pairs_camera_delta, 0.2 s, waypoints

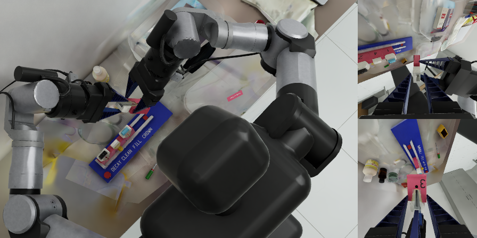R -131 -44 1248, -46 57 68, 47 81 -36, 50. L -158 -39 1225, 61 0 79, 52 -76 -40, 36. Camera 1439, 0 -19 -98

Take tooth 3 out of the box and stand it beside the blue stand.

R: position x=+0 y=+0 z=+0 grip=-41 | L: position x=+2 y=+0 z=+4 rotation rx=-0.4 ry=-0.4 rz=+0.1 grip=-36
